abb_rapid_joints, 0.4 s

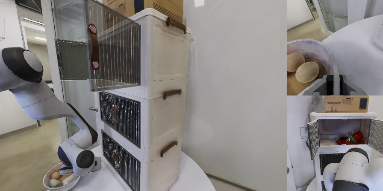R joints 50 59 -24 -120 139 129 -93, 458 236 59, 33 60 -73, 74 -64 -20, 3. Camera 82 -322 629, 90 40 -20, 41 -91 1
MoveAbsJ [50.5,58.8,-23.6,-120.1,139.4,128.9,-93.0], vmax, fine, tool0;
g_MoveTo 3.2;

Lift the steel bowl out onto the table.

MoveAbsJ [49.9,59.2,-23.7,-119.6,142.6,129.4,-94.3], vmax, fine, tool0;
g_MoveTo 0.0;
